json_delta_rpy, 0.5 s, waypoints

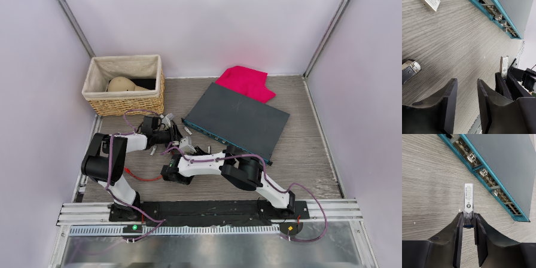R 223 -5 67, 82 -39 -41, -2 -74 68, 13. L 287 95 51, 26 -81 -52, -9 -56 83, 26. Camera -174 6 951, 50 2 -87, -1 -100 -3

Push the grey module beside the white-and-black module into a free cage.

{"right": {"position": {"x": 22.7, "y": -9.0, "z": -5.3}, "rotation": {"roll": 39.5, "pitch": -1.9, "yaw": -23.2}, "grip": 0.00}, "left": {"position": {"x": 26.0, "y": 4.6, "z": 11.4}, "rotation": {"roll": -14.8, "pitch": -20.4, "yaw": 0.1}, "grip": 0.30}}
